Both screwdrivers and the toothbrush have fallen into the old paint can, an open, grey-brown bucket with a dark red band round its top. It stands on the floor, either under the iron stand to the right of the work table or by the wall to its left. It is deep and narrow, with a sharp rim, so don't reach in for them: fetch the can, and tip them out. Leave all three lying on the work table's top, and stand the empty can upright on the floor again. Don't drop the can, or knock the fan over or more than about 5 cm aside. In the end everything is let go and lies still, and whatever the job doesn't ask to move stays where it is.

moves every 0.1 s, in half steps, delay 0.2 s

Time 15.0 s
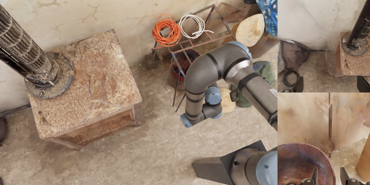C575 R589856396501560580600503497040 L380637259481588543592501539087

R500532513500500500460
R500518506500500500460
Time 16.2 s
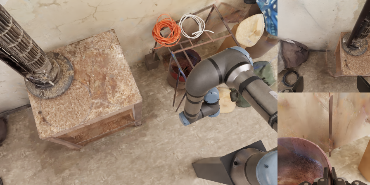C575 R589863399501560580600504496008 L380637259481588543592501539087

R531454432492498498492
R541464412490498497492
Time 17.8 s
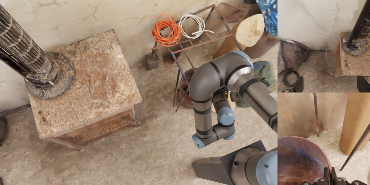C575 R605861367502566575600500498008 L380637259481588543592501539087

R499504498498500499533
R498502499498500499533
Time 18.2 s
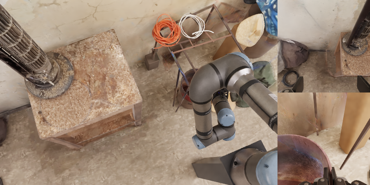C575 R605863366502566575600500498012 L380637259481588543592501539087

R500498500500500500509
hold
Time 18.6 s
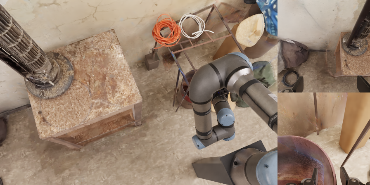C575 R605863366502566575600500498040 L380637259481588543592501539087

hold
hold
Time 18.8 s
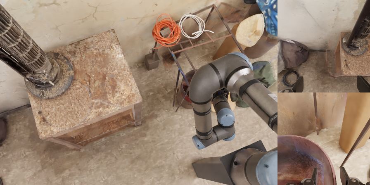C575 R605863366502566575600500498040 L380637259481588543592501539087

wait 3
R499508498489500503500
R497514495476500503500
R497522489460500507500
R496528486450502508500
R496526484450502508500
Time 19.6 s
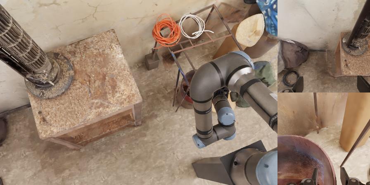C575 R605863366501569572600500498040 L380637259481588543592501539087

R496524484451502508500
R500518487465502506460
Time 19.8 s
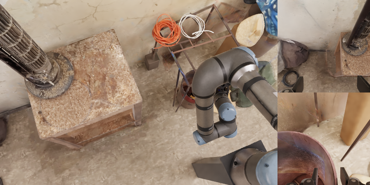C575 R604865365500576565600501498040 L380637259481588543592501539087

R499512491478502504460
R500506494487500502460
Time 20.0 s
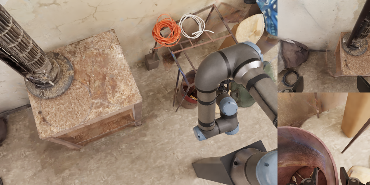C575 R604866365499582557600503497040 L380637259481588543592501539087

R501504496494500500490
R501502498498500501472
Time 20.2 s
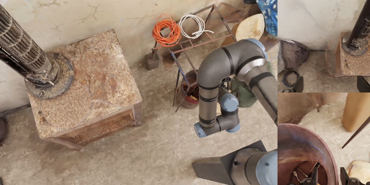C575 R604867364499585552600504497034 L380637259481588543592501539087

R501502498498500499486
R501502498500500500493
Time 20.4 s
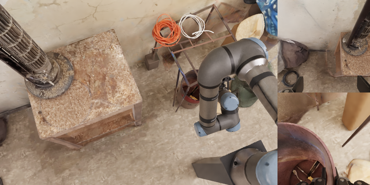C575 R604867364498586551600504497010 L380637259481588543592501539087

R501502498500500500493
R501502498500500500493
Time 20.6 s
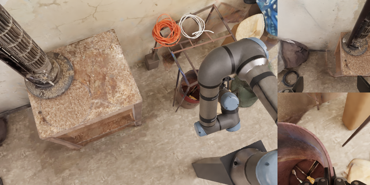C575 R604867364498586550600504497007 L380637259481588543592501539087

hold
R501480496
R504458495
R519424479499498504493
R531394466498496506493
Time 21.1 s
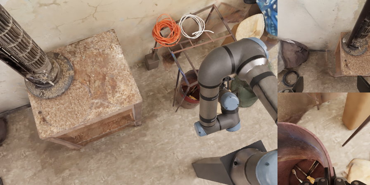C575 R604867363498587550600504497007 L380637259481588543592501539087

R555370442495492509493
R576356423493490508493
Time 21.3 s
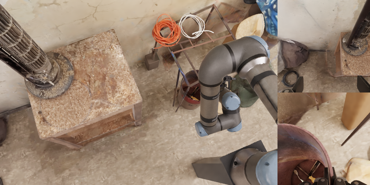C575 R605863362498587550600504497007 L380637259481588543592501539087

R596348412488486507493
R608342406486486504493
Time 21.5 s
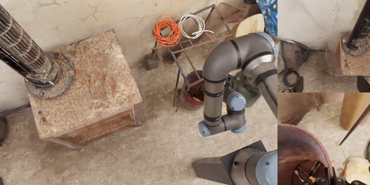C575 R608856359496587549600506498007 L380637259481588543592501539087

R617338406482484499493
R620336409479482494493
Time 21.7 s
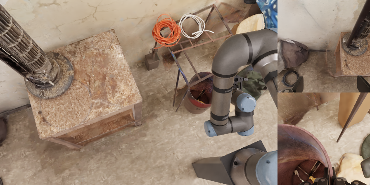C575 R614847354493589546600507501007 L380637259481588543592501539087

R619330419477482487493
R616324427475482480493
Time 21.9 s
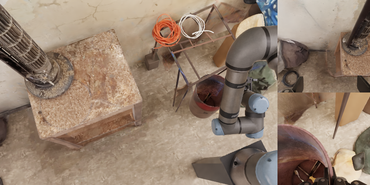C575 R621838348492590542600507504007 L380637259481588543592501539087

R600310447475482473493
R584300463475482467493
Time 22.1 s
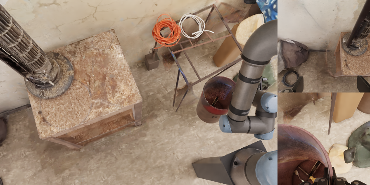C575 R628828344493592538600505507007 L380637259481588543592501539087

R554292487478486462493
R527286506481486459493
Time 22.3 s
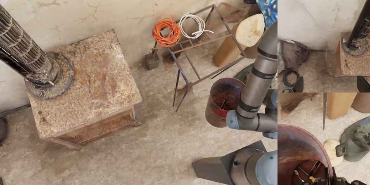C575 R635817340496595532599500511007 L380637259481588543592501539087

R492288525486488456493
R465290539491490455493
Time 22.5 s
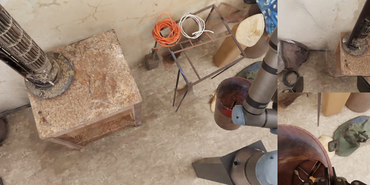C575 R639804339502596527599493514007 L380637259481588543592501539087

R438298546496490453493
R416304550500490452493
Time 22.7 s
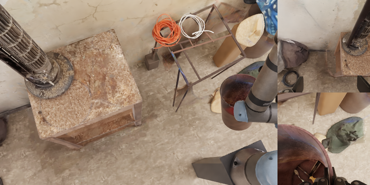C575 R639792340510597524597485517007 L380637259481588543592501539087

R394314547503488449493
R377322546506486447493
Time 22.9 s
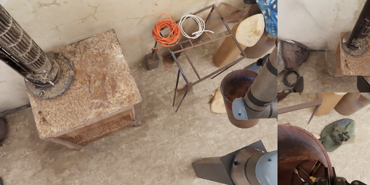C575 R636779343519596522595476520007 L380637259481588543592501539087

R362334540508484448493
R352344534509482449493
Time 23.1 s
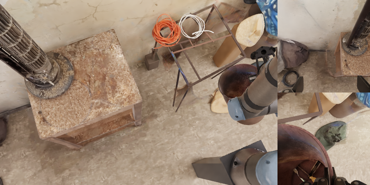C575 R630768346529593523592466522007 L380637259481588543592501539087

R339356526513480450493
R328362523515478450493
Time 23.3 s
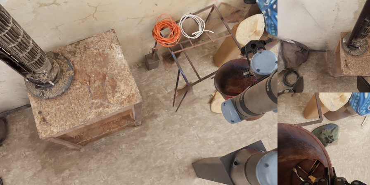C575 R622758348538589524587456524007 L380637259481588543592501539087

R317372517517476453493
R310378513518474453494
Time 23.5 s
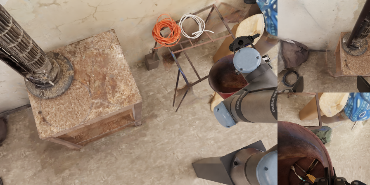C575 R613750350547584527580447527007 L380637259481588543592501539087

R303386509520472456494
R298392505521472458494
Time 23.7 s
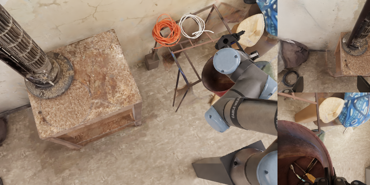C575 R602742351554578532573438529007 L380637259481588543592501539087

R293400501522470461494
R289406498524468461494
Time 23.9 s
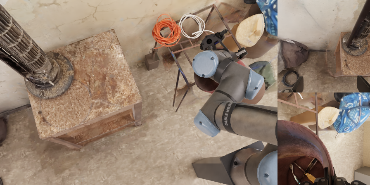C575 R591735352559572537565430531007 L380637259481588543592501539087

R286414495526468464494
R282422494526466464494
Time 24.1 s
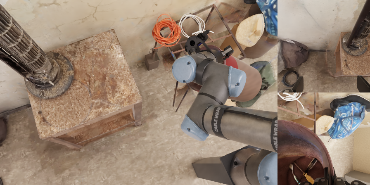C575 R579729352563565544557424531007 L380637259481588543592501539087

R280428493527466466494
R278434493526466468494
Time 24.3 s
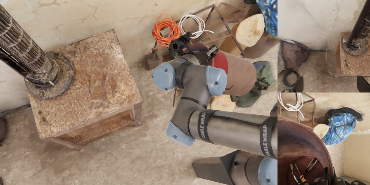C575 R566724352564557551549418531007 L380637259481588543592501539087

R276438494526464468494
R276444494528464471494
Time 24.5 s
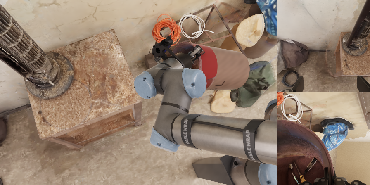C575 R554720351565549558540413529007 L380637259481588543592501539087

R273448496528462471494
R273452496528462471494
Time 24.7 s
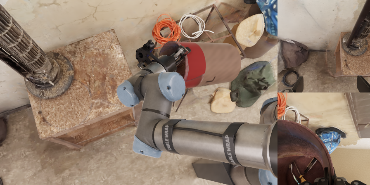C575 R540716351563542565532409527007 L380637259481588543592501539087

R271456497527462473494
R271460497527462473494
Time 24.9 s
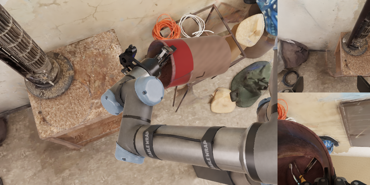C575 R527712351560534572524406524007 L380637259481588543592501539087

R287466498525464474494
R302472498522466475494
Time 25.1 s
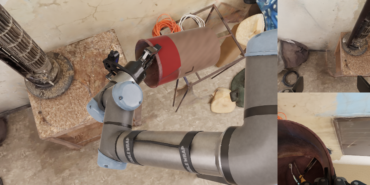C575 R514709351556526578517403520007 L380637259481588543592501539087

R338478496518470481494
R367484497515476484494
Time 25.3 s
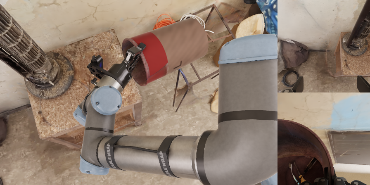C575 R501707351552518584510402516007 L380637259481588543592501539087

R409490497509484490494
R442496499506490494494
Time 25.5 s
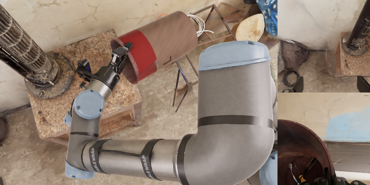C575 R491705351547513587504401512007 L380637259481588543592501539087

R465498498503494497494
R480500498
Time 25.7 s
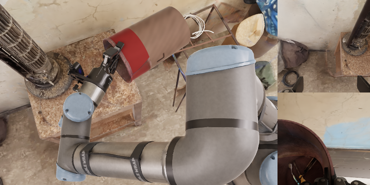C575 R486705351544510589501401510007 L380637259481588543592501539087

R488502498
R492502498
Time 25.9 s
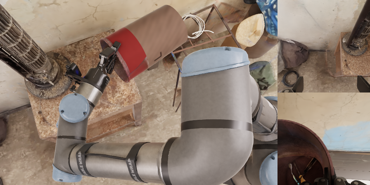C575 R482704351543508590500400509007 L380637259481588543592501539087

R494502498
hold
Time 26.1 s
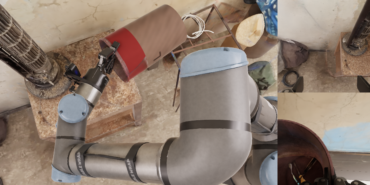C575 R482704351542508590500400509007 L380637259481588543592501539087

hold
hold
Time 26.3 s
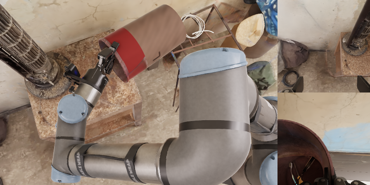C575 R481704351542508590500400509007 L380637259481588543592501539087

hold
hold
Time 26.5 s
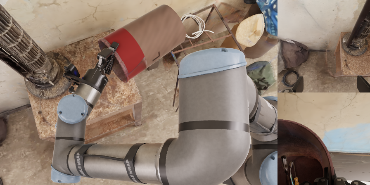C575 R481704350542508590500400509007 L380637259481588543592501539087

hold
hold
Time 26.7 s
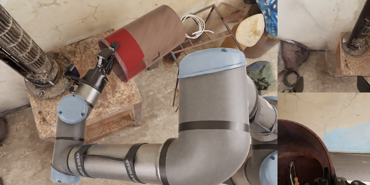C575 R481704350542508590500400509007 L380637259481588543592501539087

hold
R487508496506500494493
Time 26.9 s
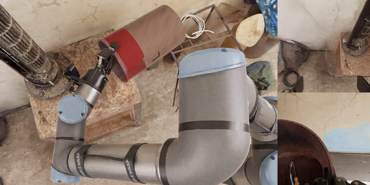C575 R481704350542508590500400509007 L380637259481588543592501539087

R469516491510500486493
R448524484518500476493
